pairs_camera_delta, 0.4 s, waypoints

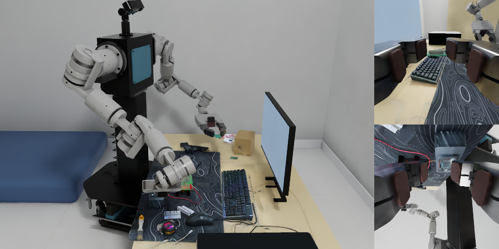R -117 306 1673, -7 26 96, -100 0 -8, 52. L 174 54 2070, 19 37 -91, -98 9 -17, 38. Camera 962, 0 -94 -34

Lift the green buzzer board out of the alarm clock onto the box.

R: position x=+0 y=+0 z=+0 grip=-1 | L: position x=+76 y=-32 z=+129 rotation rx=-0.5 ry=-15.8 rz=-5.9 grip=-1
